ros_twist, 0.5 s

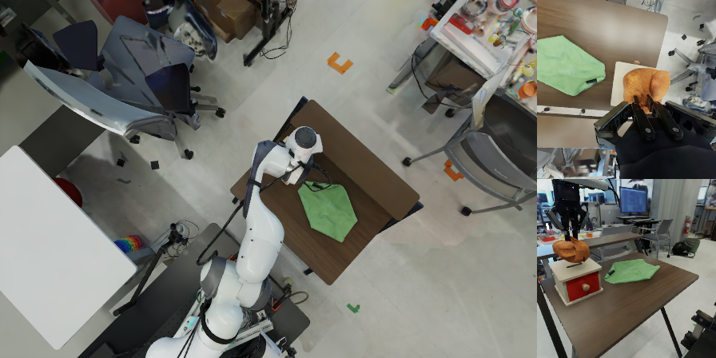R 741 293 212, -4 7 -100, -22 97 7, 24. Camera 511 167 1517, 8 9 -99, 73 -68 0

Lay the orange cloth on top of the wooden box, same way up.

twist: {linear: {x: 0.002, y: 0.001, z: -0.045}, angular: {x: 0.01, y: 0.00, z: 0.00}}
gripper: {position: 0.000}
